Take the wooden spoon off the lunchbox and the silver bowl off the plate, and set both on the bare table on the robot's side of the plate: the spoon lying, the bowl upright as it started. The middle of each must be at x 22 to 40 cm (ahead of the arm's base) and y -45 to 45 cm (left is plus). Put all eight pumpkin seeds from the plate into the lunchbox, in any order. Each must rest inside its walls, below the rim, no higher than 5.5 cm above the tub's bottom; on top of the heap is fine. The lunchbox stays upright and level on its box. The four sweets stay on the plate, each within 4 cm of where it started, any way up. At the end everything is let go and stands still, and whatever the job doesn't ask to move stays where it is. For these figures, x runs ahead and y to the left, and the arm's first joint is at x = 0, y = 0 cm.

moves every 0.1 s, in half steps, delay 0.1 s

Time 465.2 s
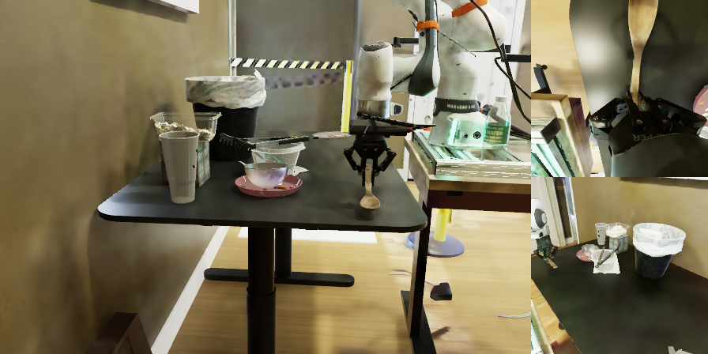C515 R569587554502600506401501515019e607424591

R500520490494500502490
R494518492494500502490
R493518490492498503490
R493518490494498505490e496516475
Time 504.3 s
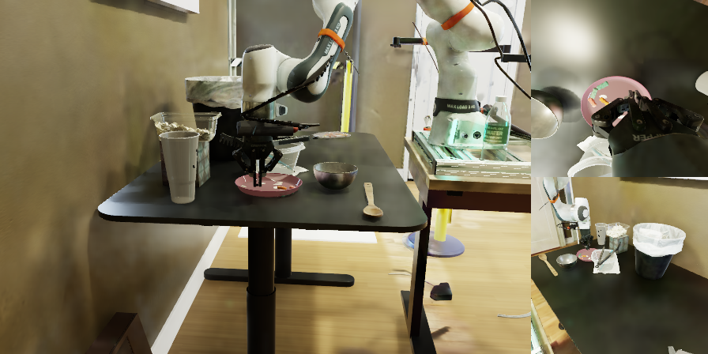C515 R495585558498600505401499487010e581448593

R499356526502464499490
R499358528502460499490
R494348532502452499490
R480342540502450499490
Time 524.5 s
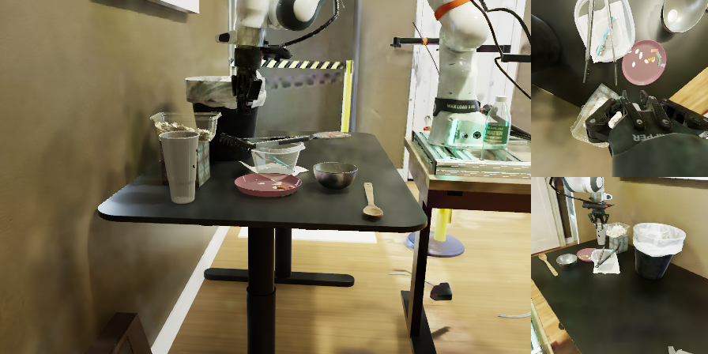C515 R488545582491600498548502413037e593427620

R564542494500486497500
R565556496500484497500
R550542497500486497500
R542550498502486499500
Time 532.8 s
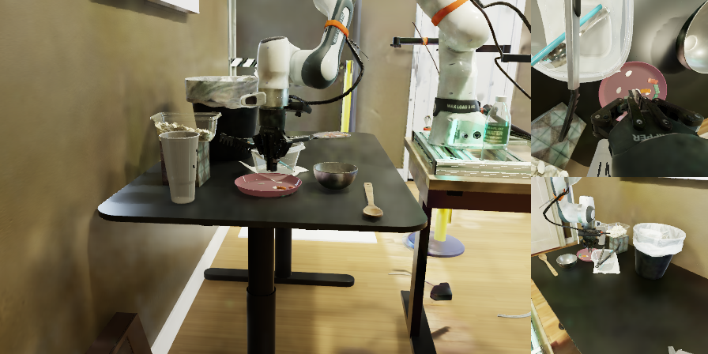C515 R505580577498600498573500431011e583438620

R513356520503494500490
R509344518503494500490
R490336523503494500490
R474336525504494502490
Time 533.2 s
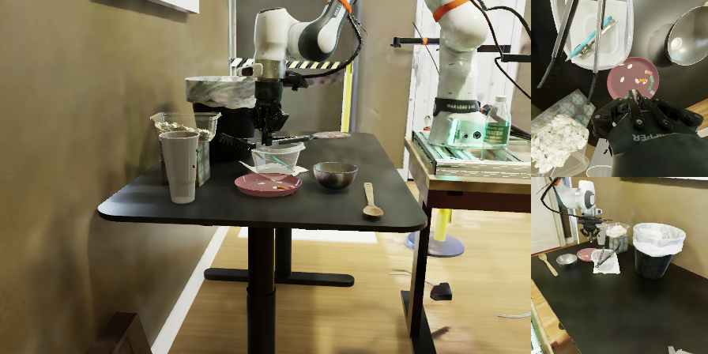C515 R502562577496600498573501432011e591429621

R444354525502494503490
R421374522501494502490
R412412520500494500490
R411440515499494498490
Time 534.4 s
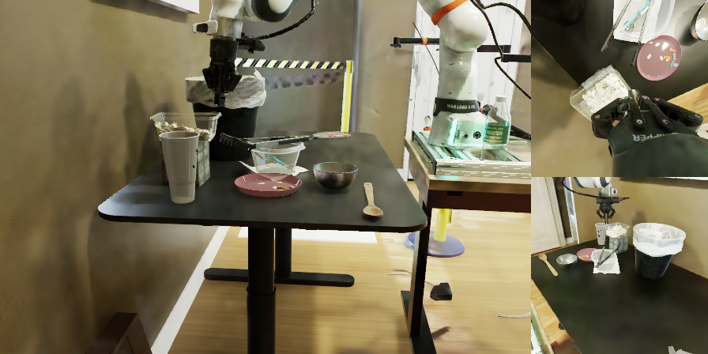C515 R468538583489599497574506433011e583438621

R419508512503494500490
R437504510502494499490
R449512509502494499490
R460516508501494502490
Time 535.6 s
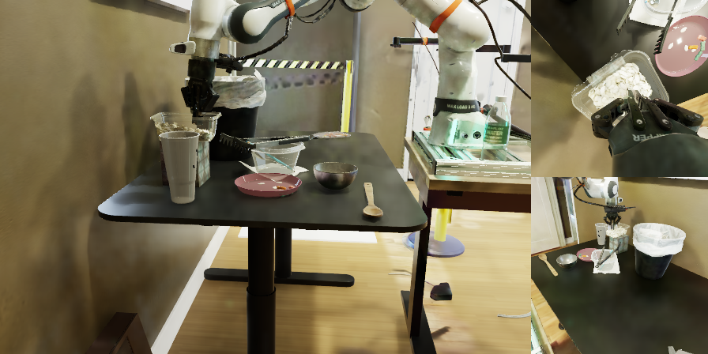C515 R453552584487599497575508434011e572455619

R489490509502494506490
R492490509502494506490
R493484508502494506514
R496480508501494504512
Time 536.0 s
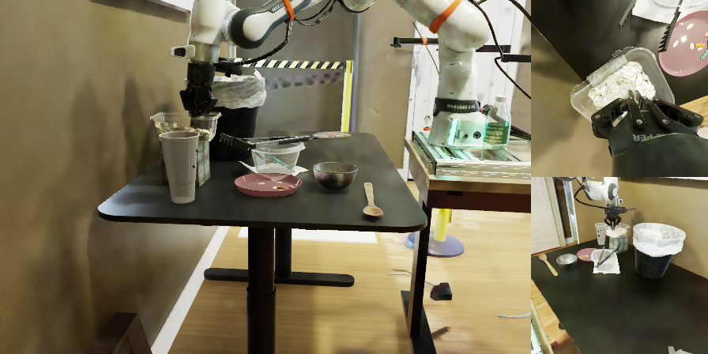C515 R452554584485599497575509435011e572457619

R499478508502494503512
R502476509501494502500
R502476509501494502500
R502476509501494502500
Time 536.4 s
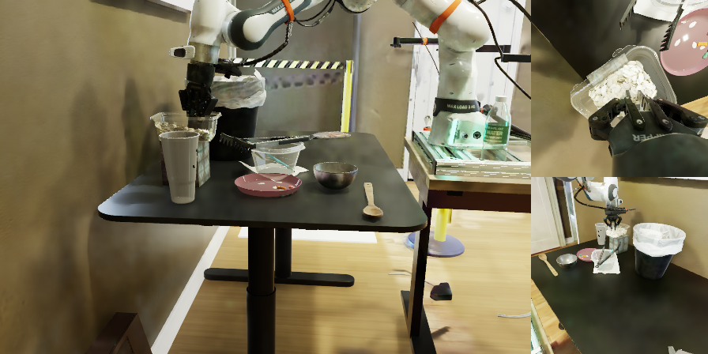C515 R451554584485599497576510435023e572457619

R503476510
R504478509
R508484507
R511492504
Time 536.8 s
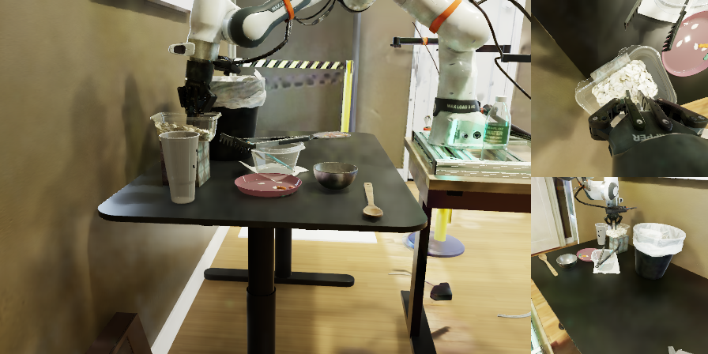C515 R450552584483599497577511437023e572456619

R513500500
R512504499
R509504498
R503502498
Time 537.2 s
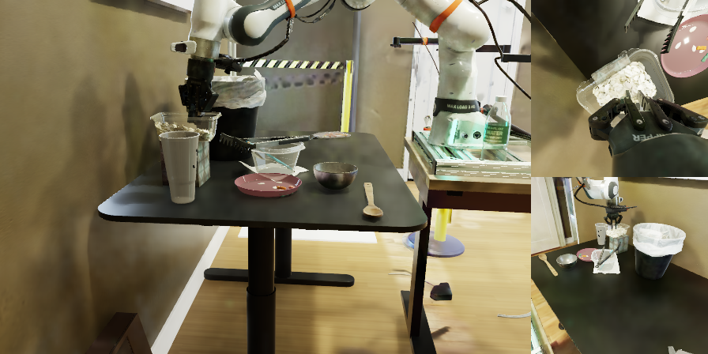C515 R452551585484599497577511437023e573455619

hold
hold
hold
R507472500500498497500
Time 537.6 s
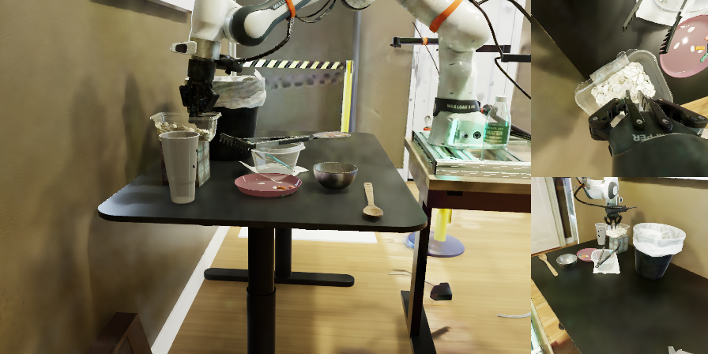C515 R452551585484599497577510437023e573454619

R516444498501496492500
R550418492500494487500
R577400486501494484500
R598422483499494486506
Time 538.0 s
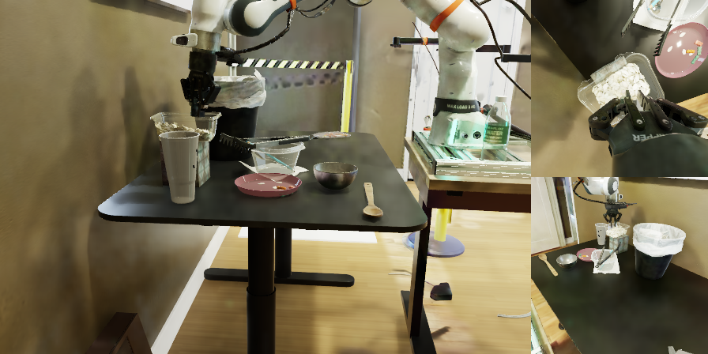C515 R455544584487599497578508438023e575450619

R612454485500494487506
R617482489501494489500
R591498494501496492500
R587504492500496493504
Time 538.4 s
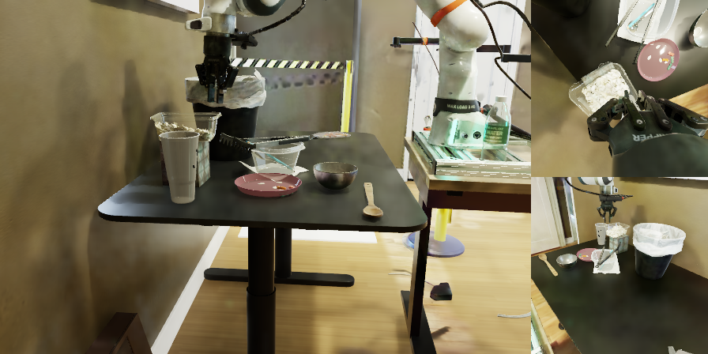C515 R469536582494600497580503440029e582439621

R583504487499496496500
R589506482498496494500
R568500483
R568510483499496498505
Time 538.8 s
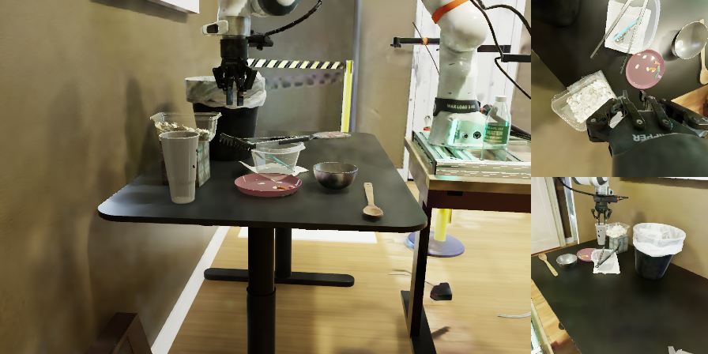C515 R482538581500600497581498442034e588432622

R567520482499496498505
R575530480498496497500
R555522480
R542534483
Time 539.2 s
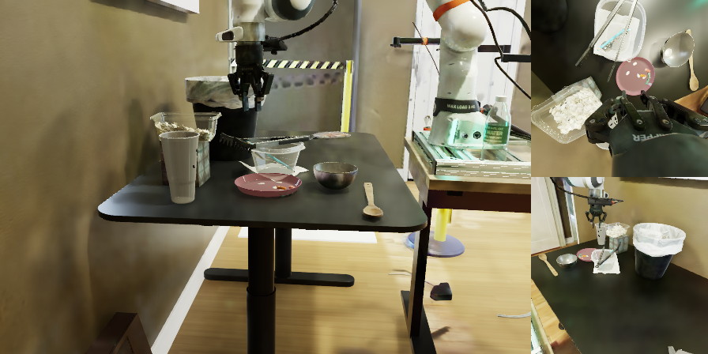C515 R493542580504600498582495443039e592428622

R532548483
R531564481496500505500
R518550481
R503558485499502506500
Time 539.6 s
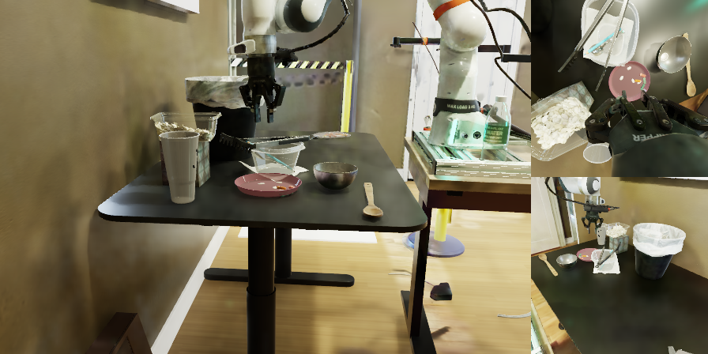C515 R501550580505600497583494444039e593427622

R489568486500502507500
R481584485500500507500
R477572480499500506500
R475578477
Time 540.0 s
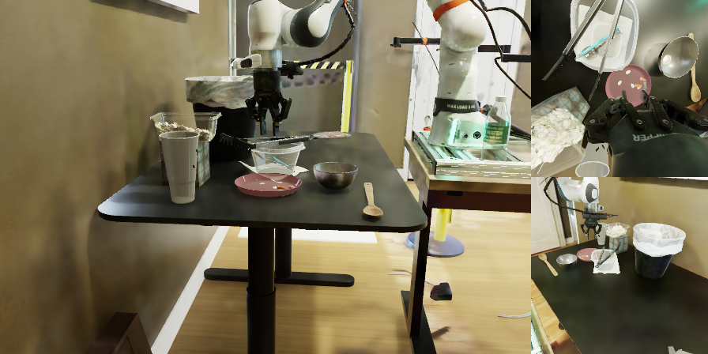C515 R505560581505600497583494444039e592429623

R470582477499500506500
R469590479500500507500
R467574477500500507500
R465572477499502506500
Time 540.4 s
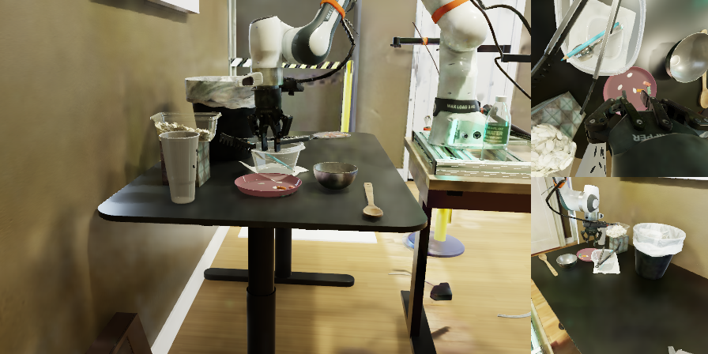C515 R505571581506600497583494444039e587434623

R462564476499502506500
R457558477500500507500
R457554477500500507500
R459542476500500507500
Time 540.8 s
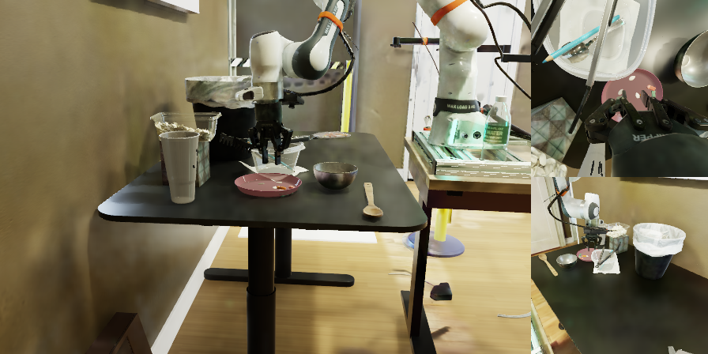C515 R506580581506600497583493444039e583438623

R459536476500500507500
R460532478500500507500
R460530478499500506500
R461530479499502506500
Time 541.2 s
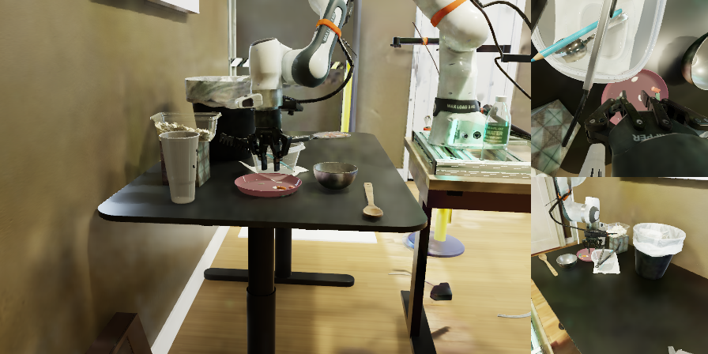C515 R505584582506600497583494444039e581441622

R461530479499500506500
R461530479500500507500
R461528479500500507500
R463522478500500507500
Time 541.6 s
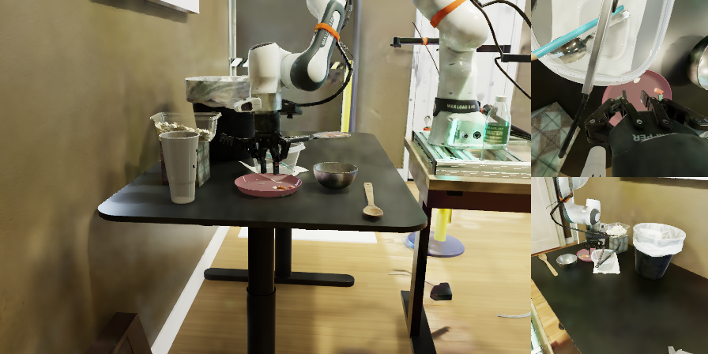C515 R505587582506600496582493444039e579443622

R465518477500500507500
R465514477500500507500
R465512477500500507500
R466512476500500507500
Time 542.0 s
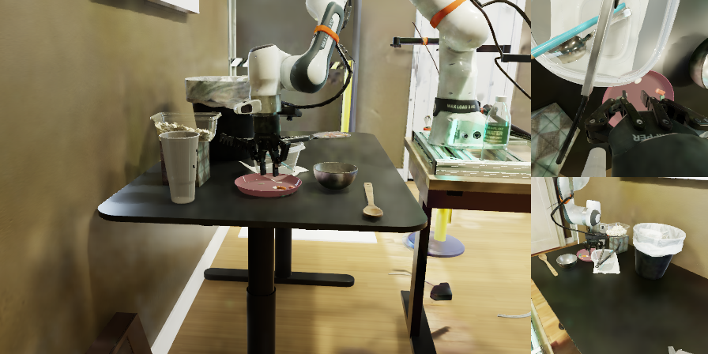C515 R504588582505600496583494444039e579444622

R466512476499500506500
R471512479
R476508485
R485504494
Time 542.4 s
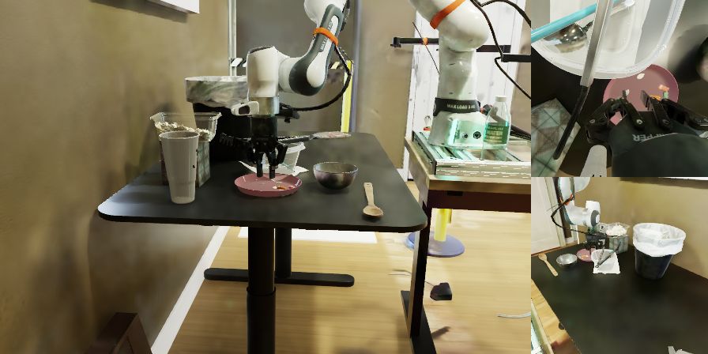C515 R501589580503600497583495444039e577446622

R493500498
hold
R503494500
R506494501
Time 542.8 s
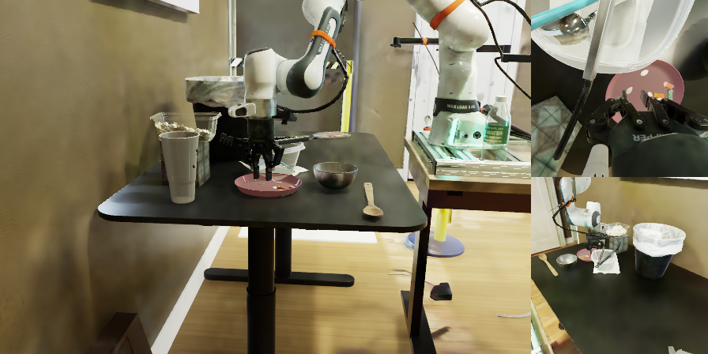C515 R499590579503600496583496444039e576448621

R506496501
R506496501
R506496501
R507496502
R505496504
R505498504
R507498502
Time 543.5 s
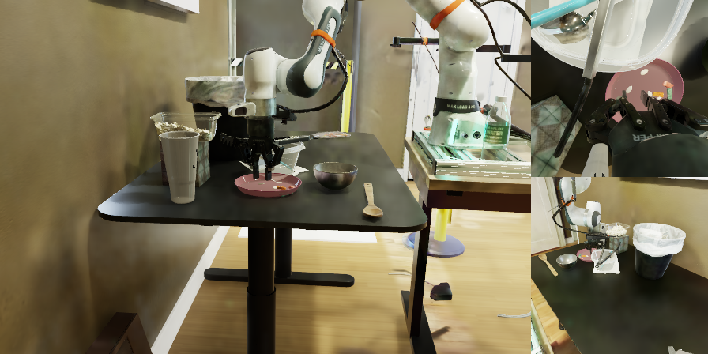C515 R499590579502600496583496444039e576448622

R507498502
R507498502
R504496502
R504496502
R502496503
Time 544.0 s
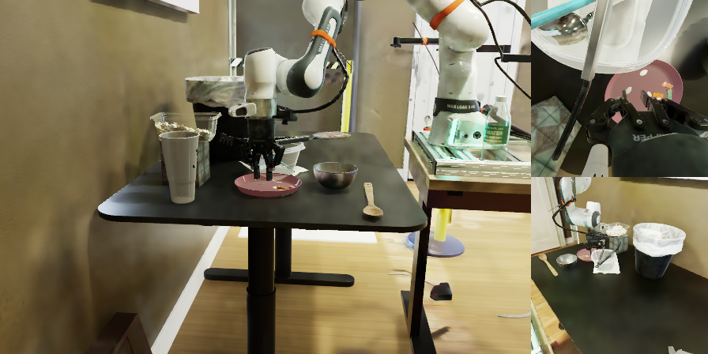C515 R500590579503600496583495444039e576448622

R502496503
hold
hold
hold
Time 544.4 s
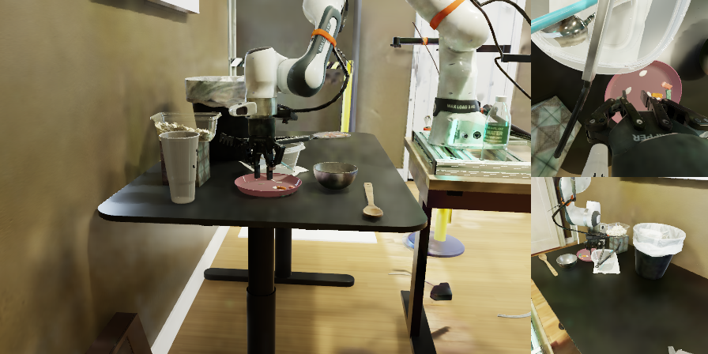C515 R500589579503600496583495444039e577447622

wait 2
R497512500
R497520500
R496526501
R494532499
R492534499499502498500
R492534499
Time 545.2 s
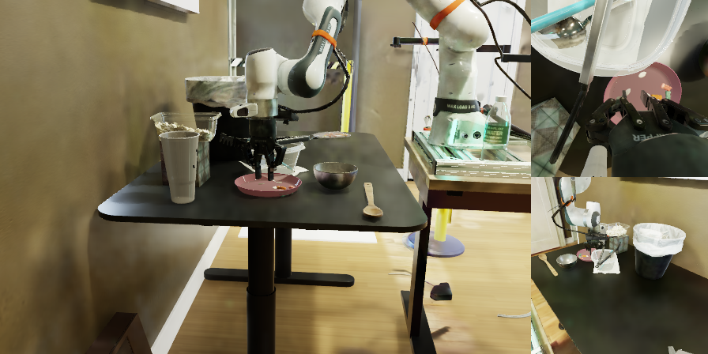C515 R501590579504600496583495444039e577447622

R489530499
R485526497
R482522496
R480520497500500503495
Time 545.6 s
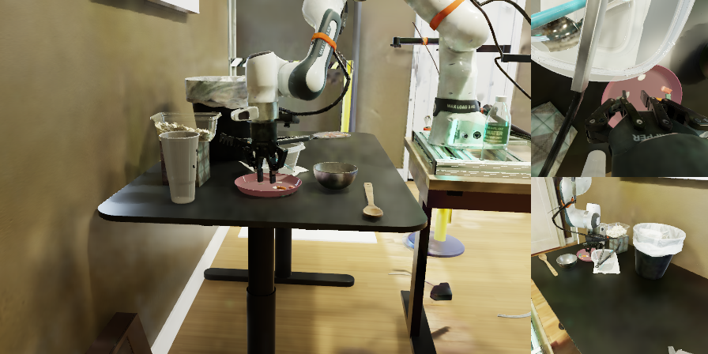C515 R502592580505600496583494444039e576448622

R480518497500500503495
R480518497498500504492
R482518496497502502495
R486514495498500501490
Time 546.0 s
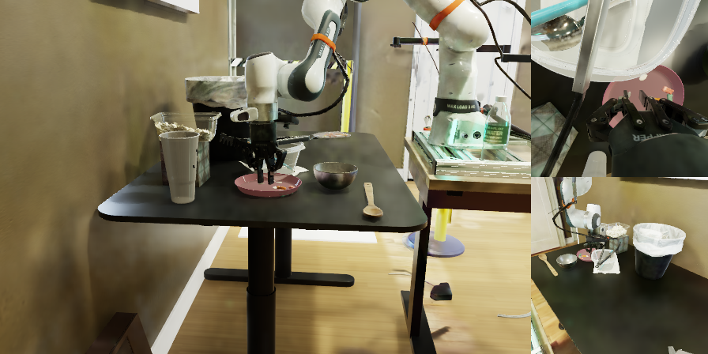C515 R501593580504600496583494444030e576449622

R492514493498500501494
R498514494498500501490
R502514493500500500495
R504514495500500500478
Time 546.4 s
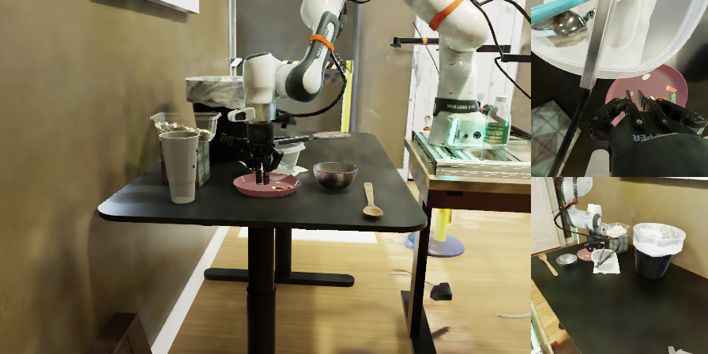C515 R499593580503600496582495443019e575450622

R508514494499500498484
R508512494499500498485
R511512494499500498495
R509506496
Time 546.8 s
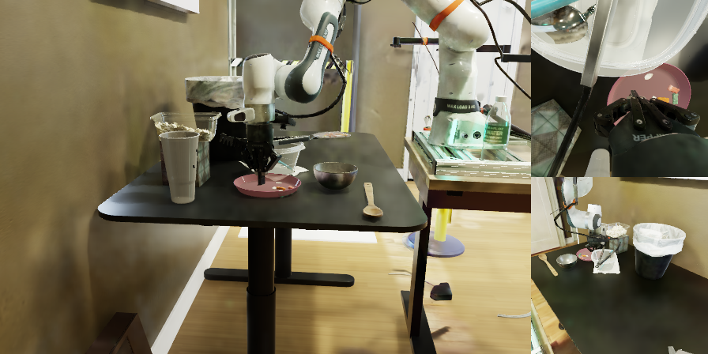C515 R499593580503600496582495444000e575450622

R508502497
R509502498
R509502498
R509502498
R509502498
R509502498
R509502498
R509502498
R509502498
R509502498
R509502498
R508502501
R508502501
R508502501
R510492500500500497517
R509484498500500500517
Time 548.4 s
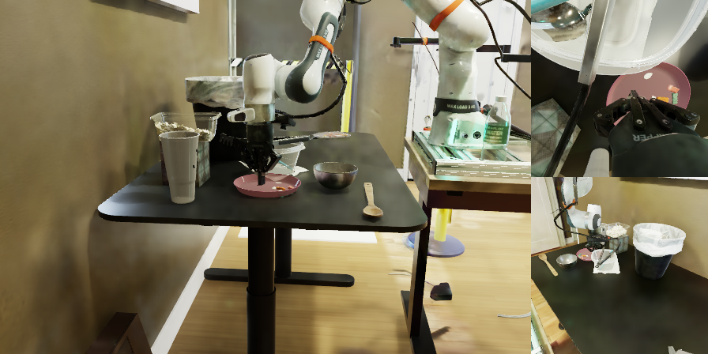C515 R499593579503600496583495444002e575451622

R510474500502500499530
R508466504503502500521
R508466507503502500513
R506468511
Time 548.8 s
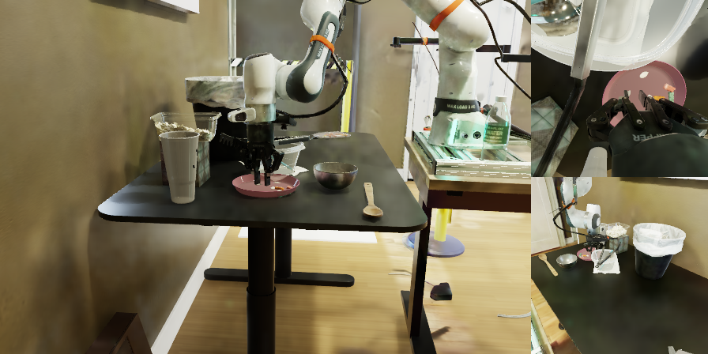C515 R499593578503600495583495444033e575450621

R506468511
R506468511
R506468511
R506468511
R506468511
R503472510
